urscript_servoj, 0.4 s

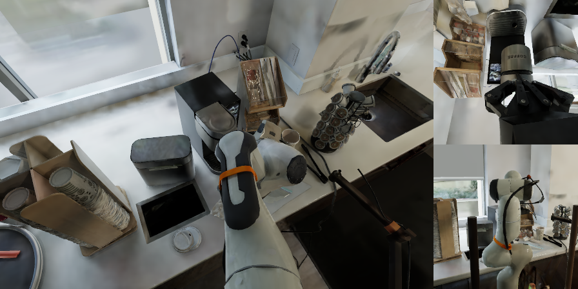R joints -13 -5 -20 -120 61 152 -80, 594 -338 322, 82 -2 -58, 2 100 -1, 0. Camera 197 -61 958, 51 -27 -82, -47 -89 0
servoj([-0.2354, -0.0856, -0.3409, -2.0953, 1.0613, 2.6545, -1.4026])
rq_move(255)

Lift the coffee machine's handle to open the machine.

servoj([-0.2829, -0.0320, -0.3098, -1.8346, 0.5448, 2.3722, -0.8891])
